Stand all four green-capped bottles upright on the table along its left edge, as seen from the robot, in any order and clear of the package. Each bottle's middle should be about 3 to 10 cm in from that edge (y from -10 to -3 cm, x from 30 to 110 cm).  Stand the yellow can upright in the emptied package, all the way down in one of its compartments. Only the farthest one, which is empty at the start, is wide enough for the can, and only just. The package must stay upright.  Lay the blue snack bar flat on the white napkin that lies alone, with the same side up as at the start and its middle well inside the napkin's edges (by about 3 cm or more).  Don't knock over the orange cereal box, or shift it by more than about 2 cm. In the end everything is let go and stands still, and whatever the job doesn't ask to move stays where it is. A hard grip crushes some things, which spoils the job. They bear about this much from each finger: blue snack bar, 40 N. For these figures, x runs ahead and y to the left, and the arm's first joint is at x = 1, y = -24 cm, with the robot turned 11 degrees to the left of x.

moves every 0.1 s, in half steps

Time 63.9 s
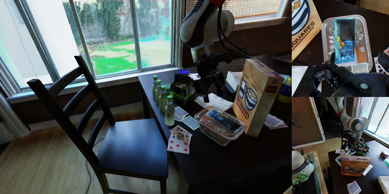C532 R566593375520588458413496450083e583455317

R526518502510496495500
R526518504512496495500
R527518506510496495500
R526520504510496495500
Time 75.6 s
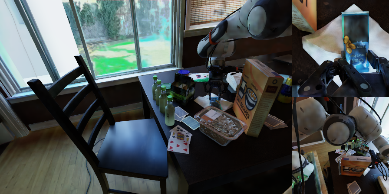C532 R591626425489585449403500522048e595512354

R498508500
R498504500
R496502500
R496502500
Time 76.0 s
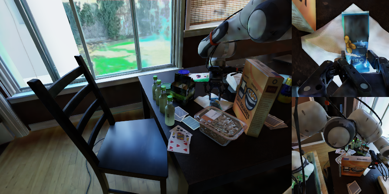C532 R591627425487584448403500524048e596514354

R496502500
hold
hold
hold
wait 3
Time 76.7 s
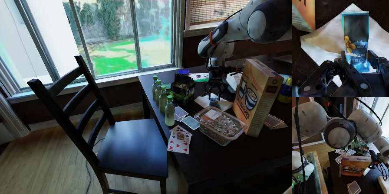C532 R591627425487584448403500523048e596514354

R500502498500498500524
R500502498500498500524
R502502498500498500524
R504502500502498498516
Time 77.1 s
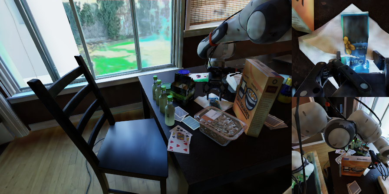C532 R590628425487584447403500523068e596514354

R506496503502500498506
R506490505
R506490503
R506490503
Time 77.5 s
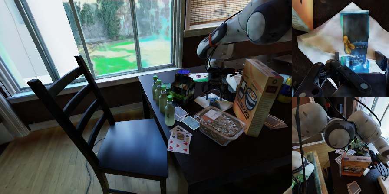C532 R590628425487584448403500523071e596515354

R506490501
R506490499
R504492498
R502494496
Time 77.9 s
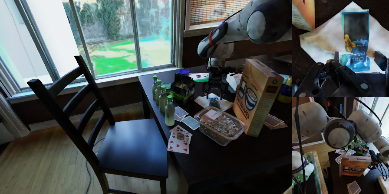C532 R591627426488585449403500523071e596514354

R500478498
R502462502
R515430511500502498512
R527402516500506498512
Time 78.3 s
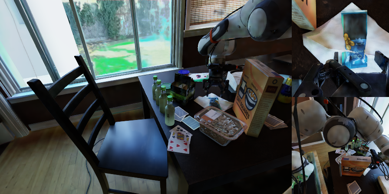C532 R592622428488586450403500524078e596511354

R558384523503518494511
R582376525509528489500
R601378526511536489500
R608384519513542489500
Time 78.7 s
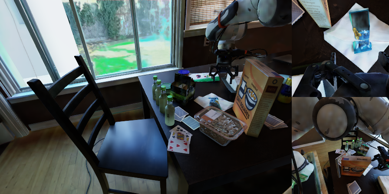C532 R604604435489590457406505535083e599502352

R608392515513544489500
R608400515515544489500
R595422506515540491500
R584440501515536493500
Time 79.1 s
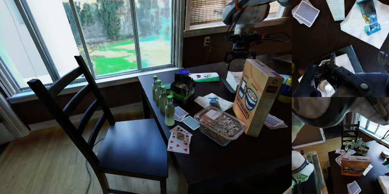C532 R622589438488594467416508554083e605491349

R574454494513534493500
R549472492510526497500
R551478486510524497500
R557480483510526495500
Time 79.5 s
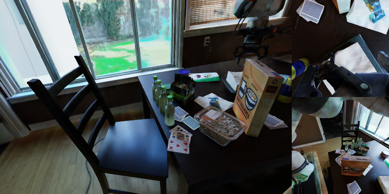C532 R633583438489596474424509565083e607484345

R571478480511528493500
R555482481510524497500
R558484477512522497500
R562488473512524497500
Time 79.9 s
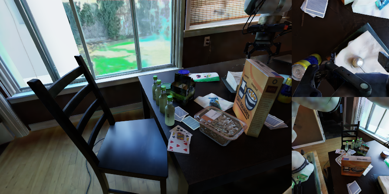C532 R645579436491598480433509574083e609479342

R570490468512526495500
R554494471510522497500
R556496469510522497500
R557500467512522497500
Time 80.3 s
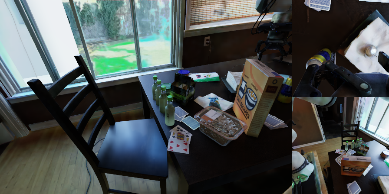C532 R657578432493599486442508581083e610474339

R567502462514524495500
R551502468510518497500
R553502465510520497500
R555504467512520497500
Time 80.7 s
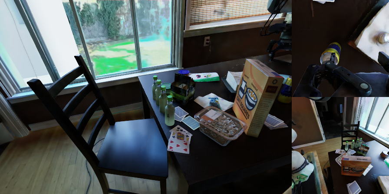C532 R668578427496600491451506587083e612471336

R565506466514522495500
R552506470510518497500
R544512472510516499500
R534518479508514499500
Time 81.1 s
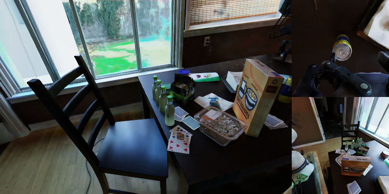C532 R678579422499600496460503592083e613469334

R531522483508512499500
R527522486508510499500
R521518490506508499500
R513518493504504500500
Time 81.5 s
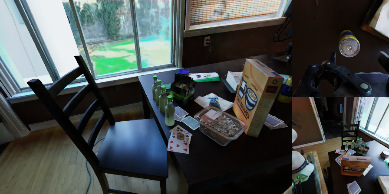C532 R683582419501600498465502594083e615468333

R508518497
R504518502
R504520502
R506522503
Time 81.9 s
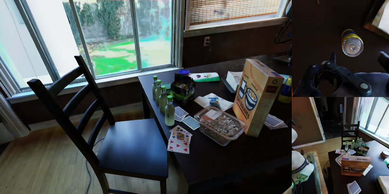C532 R684583417501600498466502594083e615468333

R506524503
R504522506
R503520508
R501516512
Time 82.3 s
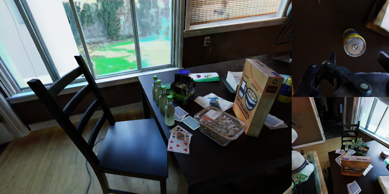C532 R685584416501600498467502594083e615468333

R501516512
R499514512
R501510510
R503504510
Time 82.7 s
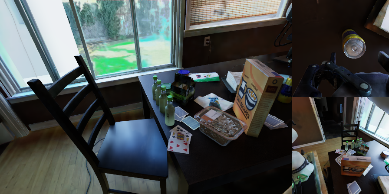C532 R685586417500600499466501594083e616469333

R503500508
R503496508
R500496504
hold
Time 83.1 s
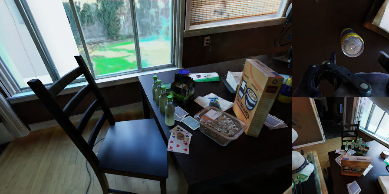C532 R685586418500600500465500594083e616470334

hold
hold
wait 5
R498512496
R496526496
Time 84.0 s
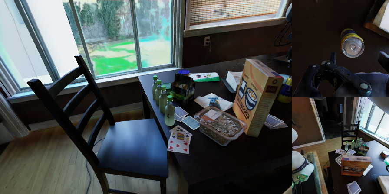C532 R685586418500600499465501594083e616470334

R496542498
R498552498
R502544502
R506542503
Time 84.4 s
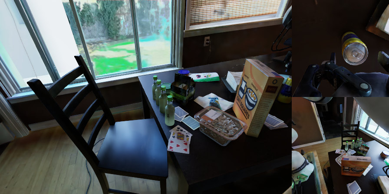C532 R683593417499600498465502594083e617472336

R506534505
R507530507506500497500
R507526507506500497500
R509518507
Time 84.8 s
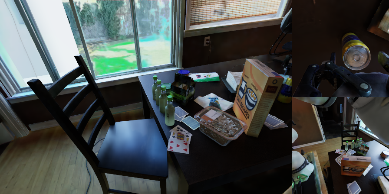C532 R683597417499600498466501594083e617474337

R508518505
R508518505
R507520507
R507522507
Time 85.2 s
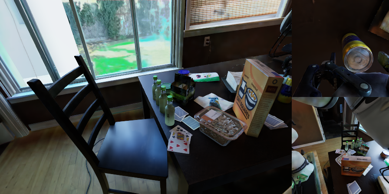C532 R684599417498600498466501594083e618475338

R507516507
R507510507
R509504507
R509502507
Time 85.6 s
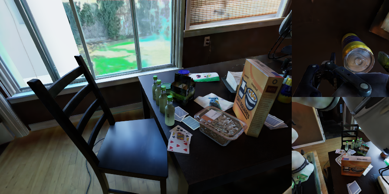C532 R684601417499600499466501594083e618476338

R506502505
R504502502
hold
hold
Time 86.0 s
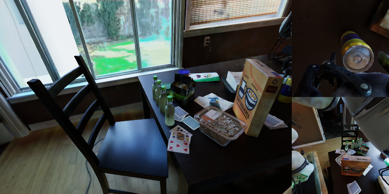C532 R685601418500600500465500594083e618476338

hold
hold
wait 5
R498500498500500500460
R498498498500500500460
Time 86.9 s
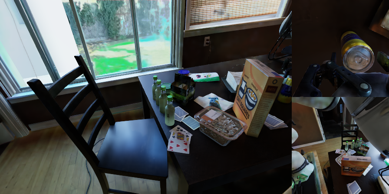C532 R685601418500600500465500594076e618476339

R498498498500500500460
R498498500500500500460
R498498500500500500460
R498498500500500500460
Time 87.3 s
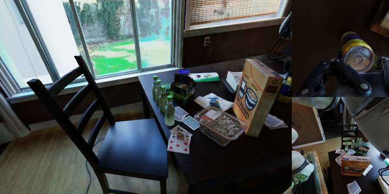C532 R685601418500600500465500594058e618476338

R498498500500500500460
R498498500500500500460
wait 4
R498480500
R496462498
R494424499
R494388497
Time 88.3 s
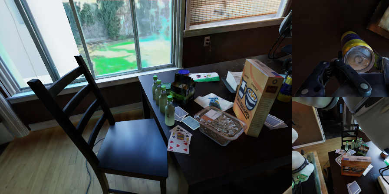C532 R684598419500600501465499594058e617475337

R482352496
R471330494
R438340505494498499490
R409362518494496499490
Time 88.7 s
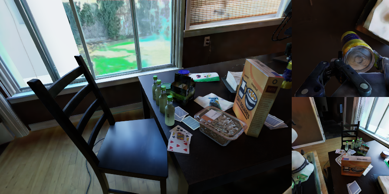C532 R679578423499600503463497593058e614467332

R398402523494496497490
R402434522492498497490
R415454517492498495490
R446468507492500495490
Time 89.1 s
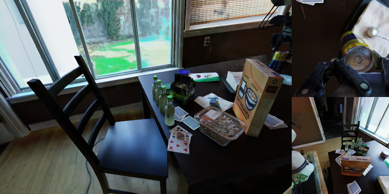C532 R662569429498600503459496591058e608462328

R451466508492500495490
R447460513492500495490
R437452519494500495490
R447452519494500495490
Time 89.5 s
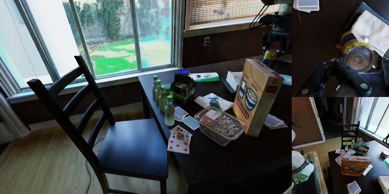C532 R652567432498600502457497590058e605462328

R444450523496500494490
R442450523494500495490
R436450526494500495490
R448456521494500495490
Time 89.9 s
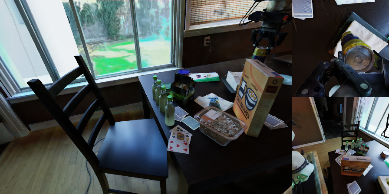C532 R641564436497600502455497589058e602461328

R444458523494500495490
R442458521494500495490
R434456524493500493490
R450460520495502492490
